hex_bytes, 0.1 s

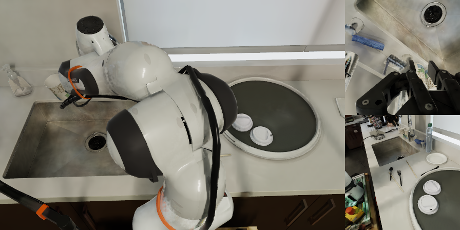R -278 682 754, -18 92 36, -74 12 -66, 28. Camera 913, 0 76 65, 100 0 0

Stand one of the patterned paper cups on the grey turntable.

7B084683C8007EA7E0AEF
